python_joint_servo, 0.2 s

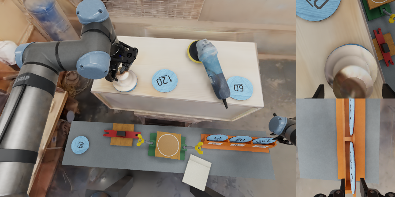R joints -105 -116 -119 -46 87 -105, 400 -592 848, -20 0 -98, 98 -1 -20, 26. L joints -84 -102 -85 -83 88 -242, 592 244 1179, 2 -4 -100, -92 38 -3, 87. Camera 252 84 1770, 35 5 -94, 6 -100 -3
right.servo_j([-1.840, -2.024, -2.084, -0.796, 1.520, -1.828])
right.gripper.move(0.026)
left.servo_j([-1.470, -1.779, -1.476, -1.442, 1.531, -4.225])
left.gripper.move(0.087)

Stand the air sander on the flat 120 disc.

left.servo_j([-1.470, -1.779, -1.480, -1.436, 1.531, -4.225])
left.gripper.move(0.048)
